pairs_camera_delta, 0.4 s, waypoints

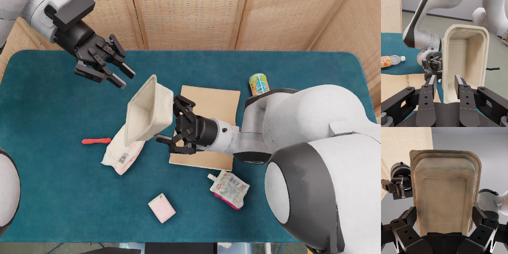R -74 -21 618, -79 -25 -56, -4 93 -36, 85. L -155 -117 603, 75 62 24, -41 72 -56, 30. Camera 868, 1 -36 -93

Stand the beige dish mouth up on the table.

R: position x=+0 y=-2 z=+0 rotation rx=+0.2 ry=+0.9 rz=-0.4 grip=-1 | L: position x=+5 y=+2 z=+0 rotation rx=+0.9 ry=+0.6 rz=-1.1 grip=-1
